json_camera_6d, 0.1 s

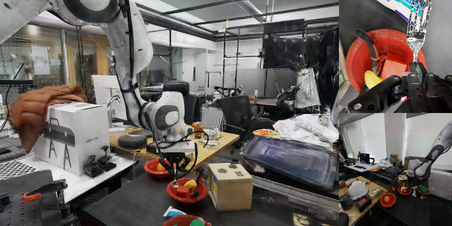R 24 258 821, 4 98 20, -100 3 6, 8. Camera 547, -1 -98 -20
{"arm": {"position": [0.024, 0.258, 0.821], "rotation": [-0.055, 0.204, -0.977, -0.997, 0.033, 0.063], "gripper": 0.008}}

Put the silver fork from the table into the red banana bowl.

{"arm": {"position": [0.033, 0.267, 0.844], "rotation": [-0.066, 0.198, -0.978, -0.998, -0.004, 0.066], "gripper": 0.000}}
